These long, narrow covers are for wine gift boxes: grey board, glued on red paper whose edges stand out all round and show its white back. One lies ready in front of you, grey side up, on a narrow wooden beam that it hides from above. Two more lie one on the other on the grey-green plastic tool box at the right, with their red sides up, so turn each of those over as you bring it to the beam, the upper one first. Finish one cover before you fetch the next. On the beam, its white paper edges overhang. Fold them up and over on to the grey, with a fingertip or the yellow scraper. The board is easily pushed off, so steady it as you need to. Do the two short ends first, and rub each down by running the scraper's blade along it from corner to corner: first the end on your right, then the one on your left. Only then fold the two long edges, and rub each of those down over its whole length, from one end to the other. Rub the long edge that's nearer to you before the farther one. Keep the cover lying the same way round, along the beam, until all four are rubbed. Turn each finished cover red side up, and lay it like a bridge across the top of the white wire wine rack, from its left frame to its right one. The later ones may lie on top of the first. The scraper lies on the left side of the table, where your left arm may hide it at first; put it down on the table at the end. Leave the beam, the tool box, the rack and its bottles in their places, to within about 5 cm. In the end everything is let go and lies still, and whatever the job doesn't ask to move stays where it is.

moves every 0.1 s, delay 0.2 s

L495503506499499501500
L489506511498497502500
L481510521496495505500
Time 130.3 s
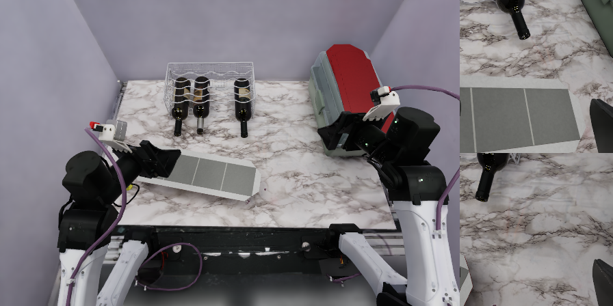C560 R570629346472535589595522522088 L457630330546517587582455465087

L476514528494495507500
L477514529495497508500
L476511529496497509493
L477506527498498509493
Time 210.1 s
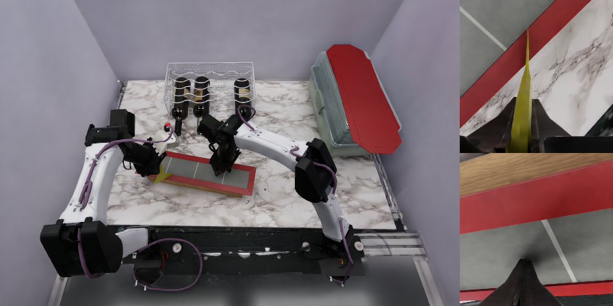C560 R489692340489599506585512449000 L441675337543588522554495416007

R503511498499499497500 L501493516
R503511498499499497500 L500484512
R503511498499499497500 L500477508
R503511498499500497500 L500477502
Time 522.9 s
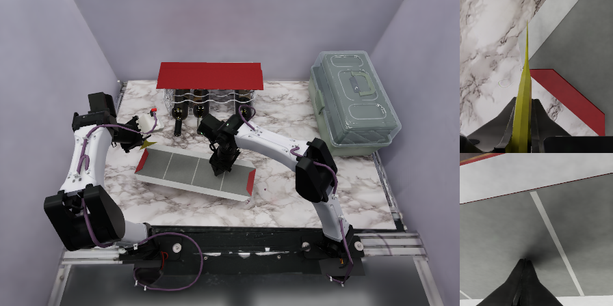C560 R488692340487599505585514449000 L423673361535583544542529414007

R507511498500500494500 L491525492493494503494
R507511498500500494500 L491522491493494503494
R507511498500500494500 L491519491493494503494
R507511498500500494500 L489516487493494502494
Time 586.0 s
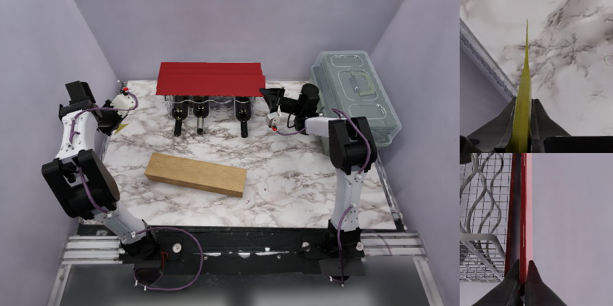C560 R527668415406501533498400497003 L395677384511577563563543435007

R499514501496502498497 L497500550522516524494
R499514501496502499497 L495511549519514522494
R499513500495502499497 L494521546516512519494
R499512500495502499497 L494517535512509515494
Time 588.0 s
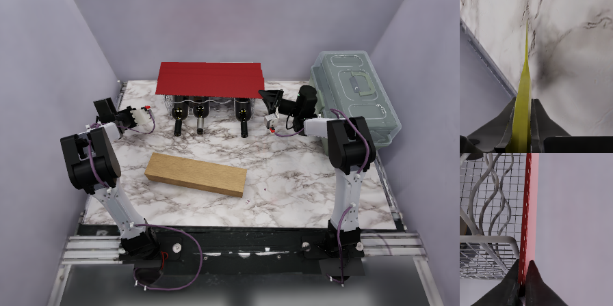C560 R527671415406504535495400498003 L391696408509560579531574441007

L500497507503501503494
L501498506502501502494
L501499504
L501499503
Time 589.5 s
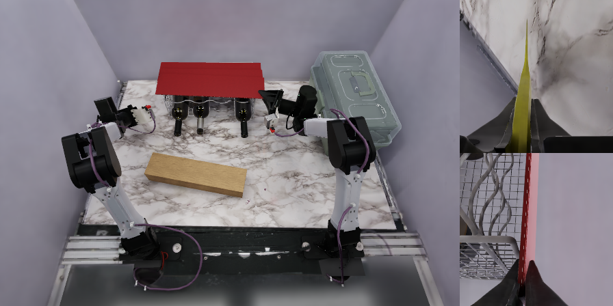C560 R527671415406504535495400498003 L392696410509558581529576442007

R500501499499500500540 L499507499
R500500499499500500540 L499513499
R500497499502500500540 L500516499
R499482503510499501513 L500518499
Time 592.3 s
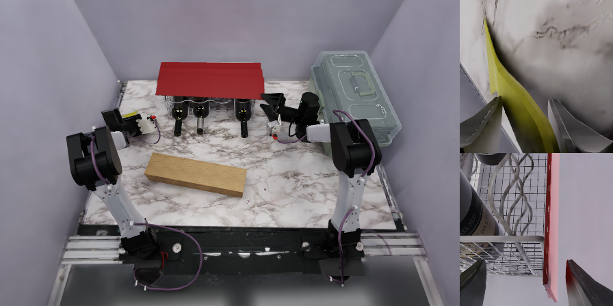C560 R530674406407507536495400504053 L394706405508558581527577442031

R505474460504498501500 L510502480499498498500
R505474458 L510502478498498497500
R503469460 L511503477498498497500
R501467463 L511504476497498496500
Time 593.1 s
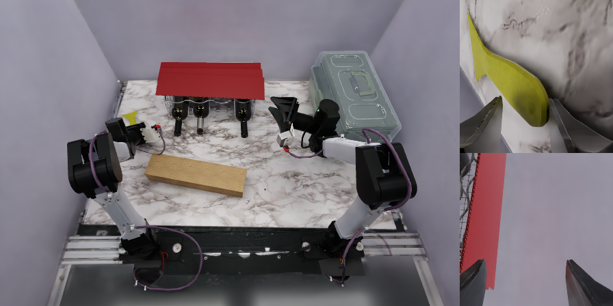C560 R534653386406501535496400493053 L399706395507556582525579444031

R497511489492500499500 L514476470497498496500
R497516494492500499500 L510463477498498497500
R498516495494500500500 L506457485499498497500
R498514495495500500500 L504463489498498497500
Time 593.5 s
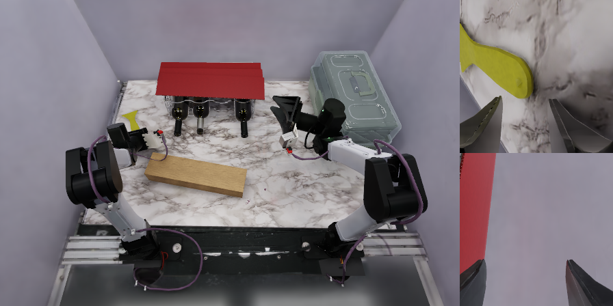C560 R534650383406502535496400495053 L403701388508557581525578443031

R498513495495500500500 L503473491497498496500
R498510496496500500500 L502478494497498497500
R498505498 L501478496498498497500
R499502499 L501476498500498498500
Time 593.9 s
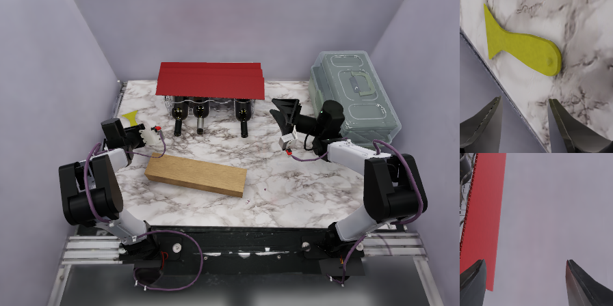C560 R533653382406504535496400498053 L404693385508558581526577442031

L500475499501498498500
L500476500501498498500
L500476500501498498500
L500476501502498498500
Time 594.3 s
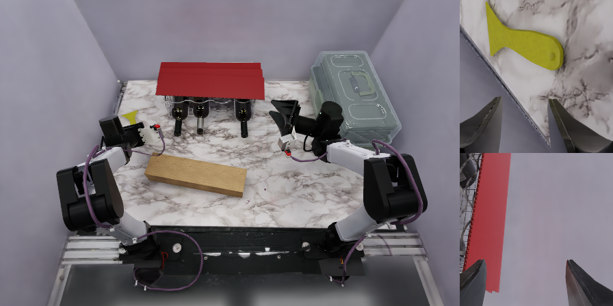C560 R533653381406504535496400500053 L405690384508560580526576440031

L500476500502498498500
L500478500502498498500
L500480501502498498500
L500482501502498498500
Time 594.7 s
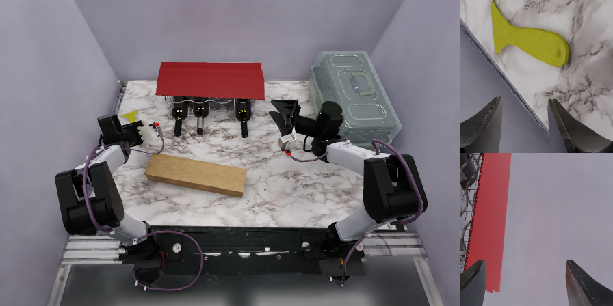C560 R533653381406504535496400500053 L405687384508560579526576440031

L500484501503498498500
L500484502503498498500
L499483502503498499500
L499484502503498499500
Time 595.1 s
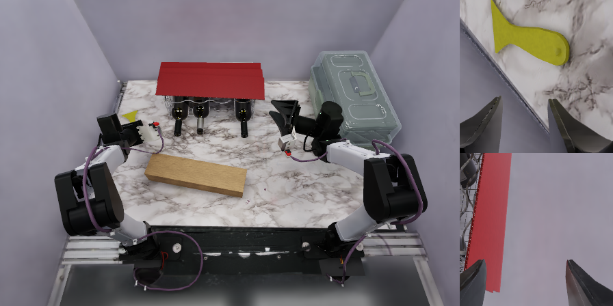C560 R533654381406504535496400500053 L405687384508560579527575440031

L499488502
L500496500
L500503499
L500504499
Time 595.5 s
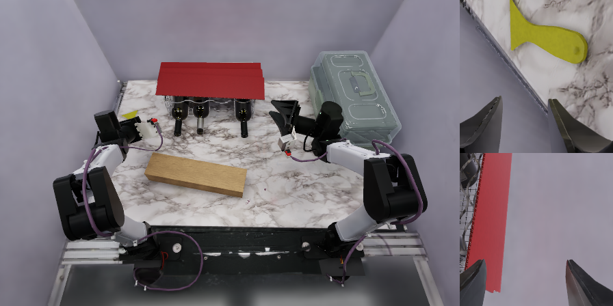C560 R533654381406504535496400500053 L404682385507557582529577443031

L500503499
L500503500
L500503500
L500503500
L500503500
L500502500
L500503500
L500503500
L500502500
L500502500
L500502500
L500502500
L500502500
L500502500
L500502500
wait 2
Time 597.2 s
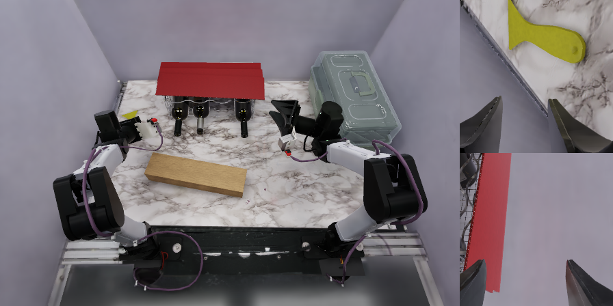C560 R533653381406504535496400500053 L404683384507558581529576442031

hold
hold
hold
hold
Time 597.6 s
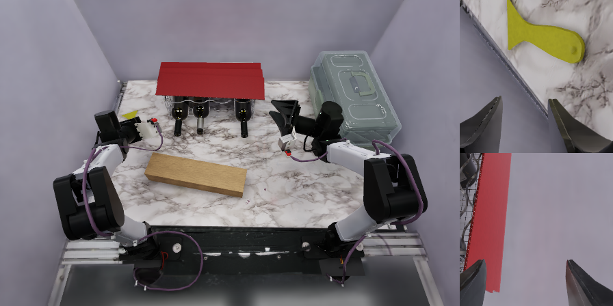C560 R533653381406504535496400500053 L404683384507558581529576442031

done
